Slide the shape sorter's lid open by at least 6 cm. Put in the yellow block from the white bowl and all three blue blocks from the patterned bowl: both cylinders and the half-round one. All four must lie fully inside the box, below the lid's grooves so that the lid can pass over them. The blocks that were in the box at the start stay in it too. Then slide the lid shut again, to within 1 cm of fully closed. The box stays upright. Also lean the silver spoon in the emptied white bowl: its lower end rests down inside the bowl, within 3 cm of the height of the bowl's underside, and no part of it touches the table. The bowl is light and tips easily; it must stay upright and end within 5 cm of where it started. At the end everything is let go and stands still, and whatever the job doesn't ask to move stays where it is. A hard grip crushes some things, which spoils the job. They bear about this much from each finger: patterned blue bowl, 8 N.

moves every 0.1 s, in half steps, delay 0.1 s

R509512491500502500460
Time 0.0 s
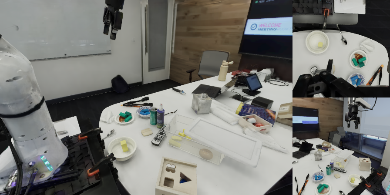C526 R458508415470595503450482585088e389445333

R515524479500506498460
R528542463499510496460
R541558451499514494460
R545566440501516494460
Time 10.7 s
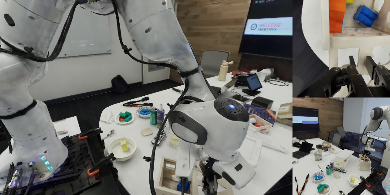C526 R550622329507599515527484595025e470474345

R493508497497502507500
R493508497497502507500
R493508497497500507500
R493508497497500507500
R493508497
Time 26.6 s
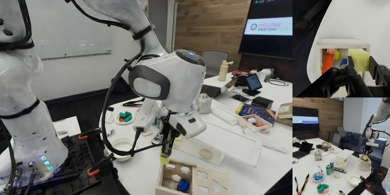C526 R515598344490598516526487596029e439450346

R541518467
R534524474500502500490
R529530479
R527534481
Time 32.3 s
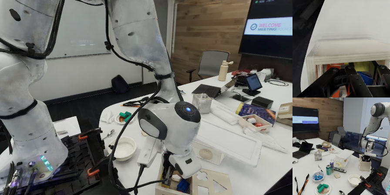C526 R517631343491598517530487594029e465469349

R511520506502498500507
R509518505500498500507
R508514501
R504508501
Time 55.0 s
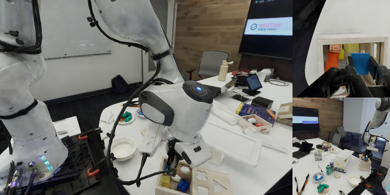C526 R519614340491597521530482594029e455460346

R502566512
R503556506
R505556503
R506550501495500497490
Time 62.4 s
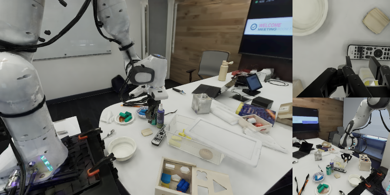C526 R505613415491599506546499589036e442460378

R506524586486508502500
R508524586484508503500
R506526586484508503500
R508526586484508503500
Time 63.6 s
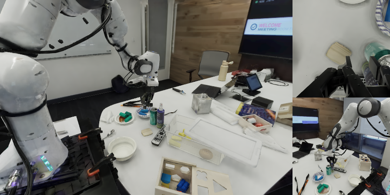C526 R498615457488599498554508584036e439473398

R510532588484508499500
R510532588484508499500
R510534588482506499500
R508540588481506497500
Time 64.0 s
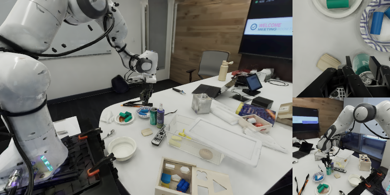C526 R496616471486599495557512582036e439480404

R508546588481506497500
R507560582481508497500
R508568574483508497500
R511564553485506496500
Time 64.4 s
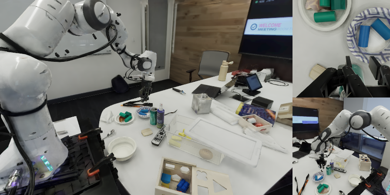C526 R494619484485599492559516579036e439490411

R512568537485504496500
R510566525485504496500
R509562517487504496500
R508556513487504496500
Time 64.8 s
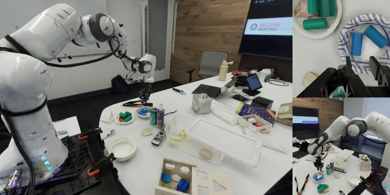C526 R493626490485598490560518578036e440500415

R508550509487504496500
R507544505489502496500
R506542501489502496500
R505540495489502498500
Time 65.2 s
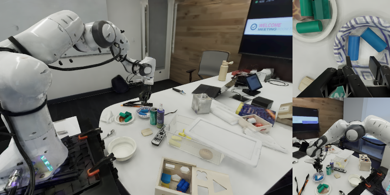C526 R493630492485598489561518577036e441506416

R505540493489504498500
R505538493489504498500
R505532493489502498500
R507528491489502498500
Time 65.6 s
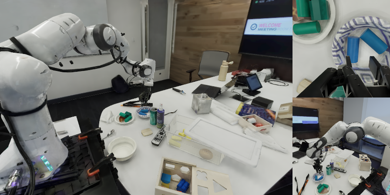C526 R493633493485598488561519577036e441509417

R507524491489502498500
R507522491491502497500
R506520489491502497500
R506520489491502497500
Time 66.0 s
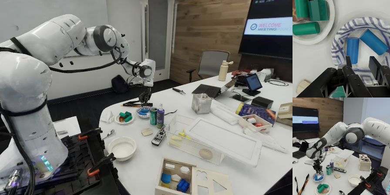C526 R493634493485598487561519576036e441510417

R507518491491502497500
R506512497
R504506501
hold
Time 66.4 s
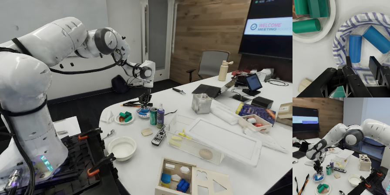C526 R494636491486598484562522575036e441513417

hold
R500496500
hold
hold
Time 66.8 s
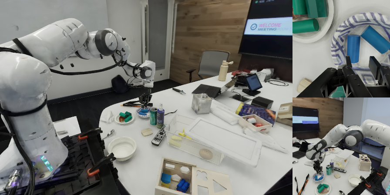C526 R494636492486598484562522575036e442514417

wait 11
R496514501
R495530505
R491548506500500498500
R489560506
R492552511501500496500
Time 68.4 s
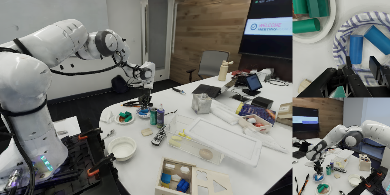C526 R493639490485597482562523575036e441515417

R496548515
R501542518503500495500
R503536518505500495500
R505534517505500495500
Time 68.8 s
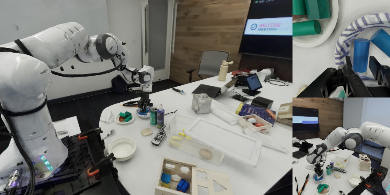C526 R491645489486597481562524575036e441518418

R503530516506500497500
R501528516
R501528516
R501528516
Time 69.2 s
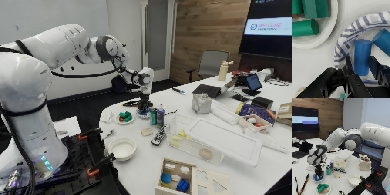C526 R491648488486597481562524575036e441520418

R498528514
R499524516
R501520518
R501516518
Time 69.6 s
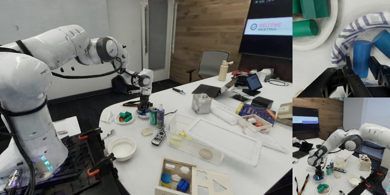C526 R491651488486597481562524575036e441521418

R501512520
R501512520
R501512520
R501510518
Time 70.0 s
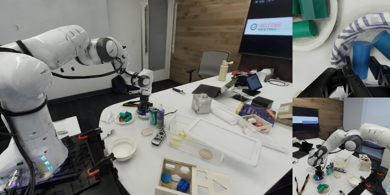C526 R491651488487597481562523575036e441521418

R502508514
R503506508
R503502504
hold
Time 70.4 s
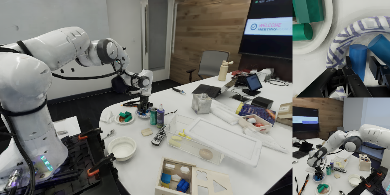C526 R491652490487598483562521575036e441523418

hold
hold
hold
hold
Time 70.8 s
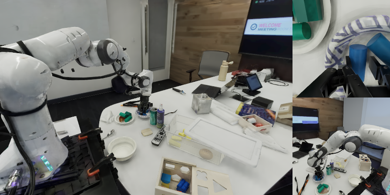C526 R491652490487598483562521575036e441523418

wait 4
R498500498498500500465
R498500498498500500465
R498500498498500500468
R498500498498500500473
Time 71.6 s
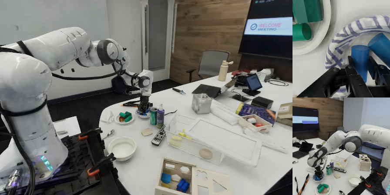C526 R491652490487598483563521575028e441523418

R500500498498500500473
R498500498498500500473
hold
hold
hold
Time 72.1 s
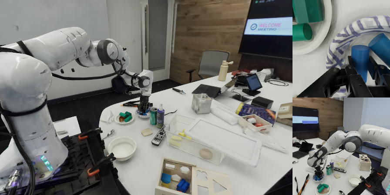C526 R491652490487598483563522575028e441523418

hold
R502486500
R504472499
R504464499
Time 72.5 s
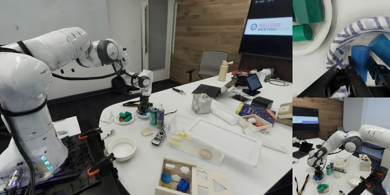C526 R491652490487598483563522575028e441523418

R504458497500500498490
R505436495501502496490
R507418491501502494490
R510388472501504494490
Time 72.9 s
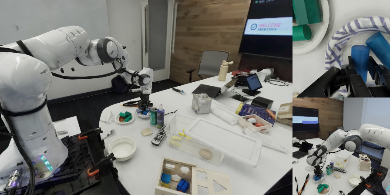C526 R492648492487598484563520575028e441520418

R513364455503506491490
R513364433503506491490
R511374415503506491490
R504396400503506491490
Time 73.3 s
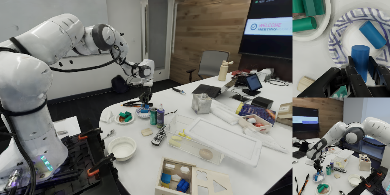C526 R496632491491599486566516573028e439507417

R501416391503504493490
R498432385503502493490
R499440383503500493490
R499446381505498491490
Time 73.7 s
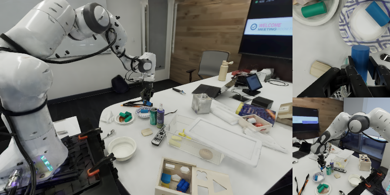C526 R499621480493599488570514570028e437491412

R499450381505498491490
R499454381505496491490
R499456381505496493490
R499460381505496493490
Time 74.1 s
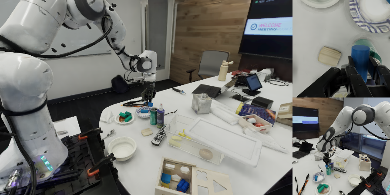C526 R502616466496599489572510568028e435480406

R499462381505496493490
R499466383505496493490
R499470383505496493490
R500472385507498491490
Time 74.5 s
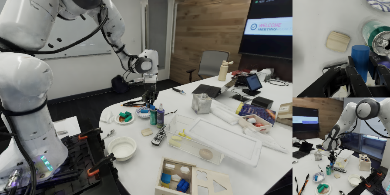C526 R505613452499600490574507567028e434473401

R500474385507498491490
R500474387507496493490
R500474387507496493490
R500472389507496493490
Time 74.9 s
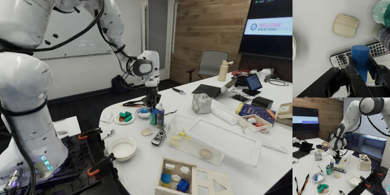C526 R508612437502600492576504565028e435467395

R501472391507496493490
R499472391507496493490
R499474393507496493490
R499474393507496493490
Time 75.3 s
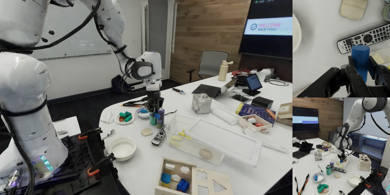C526 R511611422505600493578500563028e436463389

R497474395507496493490
R498474397509496491490
R498474397509496491490
R498474397509496492490
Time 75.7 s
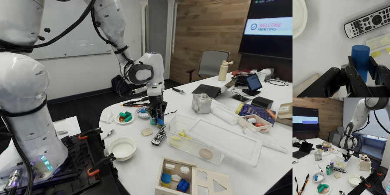C526 R514610408508600495579497561028e437460383

R498472399507496493490
R498472401509496492490
R497472403509498491490
R497474403509498491490
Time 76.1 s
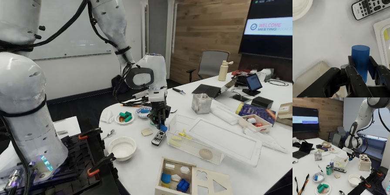C526 R517609393511599496580494560028e439457377

R495476406509498491490
R495476408509498492490
R497476409509498491490
R498474411509496491490
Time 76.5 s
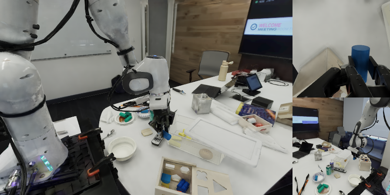C526 R519608378513599498581490558028e441456370

R498474411509496491490
R498474411509496491490
R500474411506498489490
R501472409506498489490
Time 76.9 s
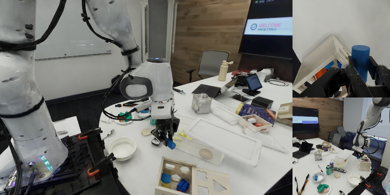C526 R522607364516599501582487556028e444455362

R501474409504498489490
R501478409504498489490
R502484415502498488490
R500486435500496490490
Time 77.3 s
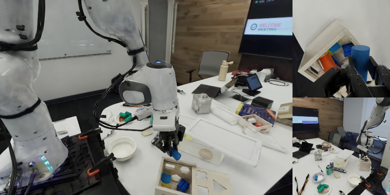C526 R524607350519598503583483553028e446454353

R500496449500496490490
R502504463501496492490
R505512467499496492490
R507516466497496492490
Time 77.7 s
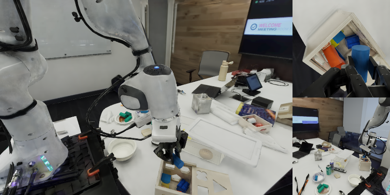C526 R525607343521598505583479552028e447454347

R507516470497496494490
R504516477495496495490
R505514481495496495490
R504514485495496495490
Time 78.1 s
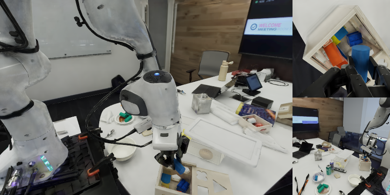C526 R525610340522597506583478551028e450456343

R504514487495496495490
R504514485495496495490
R502510486495496495490
R500504486495496495490
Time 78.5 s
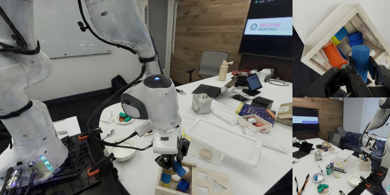C526 R526613340523597506583477551028e453458341

R500498488495496495490
R500494488495494495490
R500492488495494495490
R498492488495496495490
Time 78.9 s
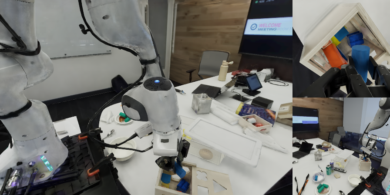C526 R527614340523597506583477551028e454459340

R496494488495496497490
R493498493
R491498497
R490500500
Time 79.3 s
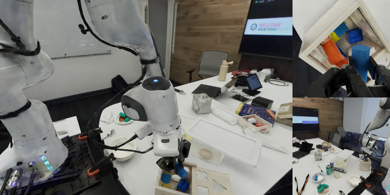C526 R527613338525597505581476553028e454459339

R492498501
R496498501
hold
hold
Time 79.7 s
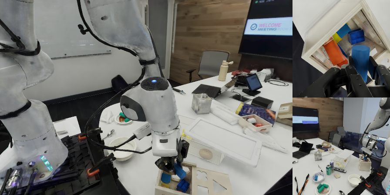C526 R526613338525597505581476553028e454459339

hold
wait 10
R504516501
R512532500
R519558503
